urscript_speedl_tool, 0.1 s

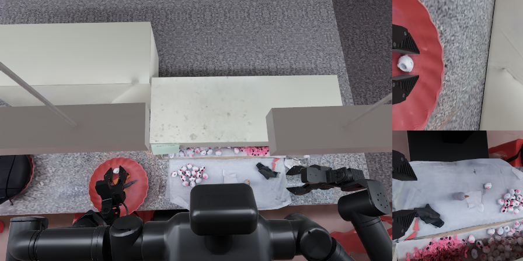R 365 1124 145, -42 91 2, 5 0 100, 49. L -348 1261 210, -17 62 77, 98 0 21, 34. Camera 1283, 0 95 30, 100 0 0

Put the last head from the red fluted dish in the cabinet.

speedl(in_tool([0.000, 0.000, 0.000, 0.00, 0.00, 0.00]), a=5) # right
rq_move(136) # right
speedl(in_tool([-0.002, 0.008, 0.000, 0.00, 0.00, 0.00]), a=5) # left
rq_move(220) # left
